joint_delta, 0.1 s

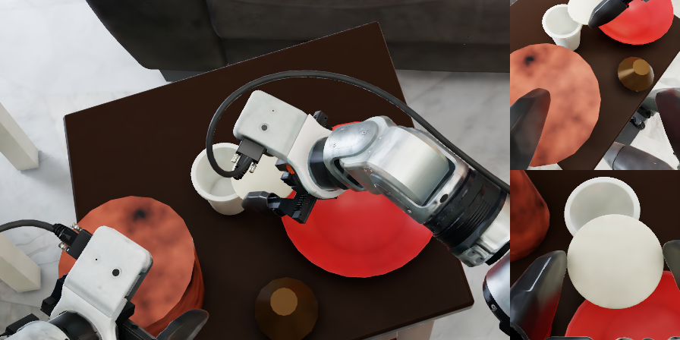R joints -49 -27 27 6 35 66 21, 361 -29 837, 44 52 -73, 75 -66 -2, 68. L joints -33 73 -7 -38 -95 71 5, 244 96 919, 44 -55 -71, -78 -63 1, 77. Camera 4 1 1607, 43 -2 -90, -27 -96 -10

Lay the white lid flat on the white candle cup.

R485514494501498500487460 L507513513513510502483501
